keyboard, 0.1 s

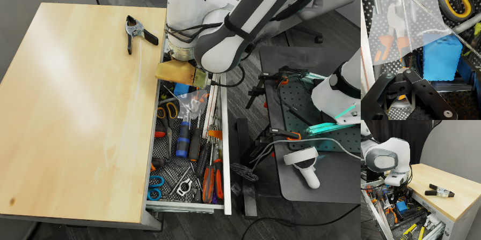R 16 643 453, 1 100 -1, -98 1 22, 56. Camera 559, 1 89 45, 100 -1 0

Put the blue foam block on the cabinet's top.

-
